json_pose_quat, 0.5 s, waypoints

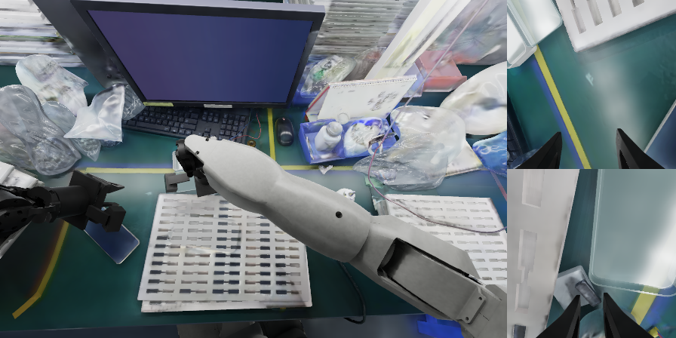R 472 -79 21, 2 -1 -100, 99 -11 2, 19. L 498 142 91, 24 -36 -90, -66 62 -42, 43. Base. Camera 264 -91 597, 34 -19 -92, -36 -93 6
{"right": {"position": [0.472, -0.079, 0.021], "rotation": [0.010, 0.745, 0.667, 0.007], "gripper": 0.019}, "left": {"position": [0.498, 0.142, 0.091], "rotation": [0.043, -0.375, 0.900, -0.216], "gripper": 0.043}, "base": [0.000, 0.000, 0.000]}

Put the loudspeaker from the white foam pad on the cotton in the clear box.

{"right": {"position": [0.468, -0.078, 0.017], "rotation": [0.008, 0.745, 0.667, 0.004], "gripper": 0.014}}
